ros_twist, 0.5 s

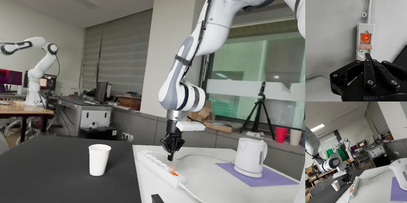R 522 53 95, 2 0 -100, -30 95 0, 0. Camera -153 379 357, 95 -30 -4, -29 -95 13

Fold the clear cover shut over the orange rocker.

twist: {linear: {x: 0.002, y: 0.000, z: -0.036}, angular: {x: 0.00, y: 0.00, z: 0.00}}
gripper: {position: 0.000}
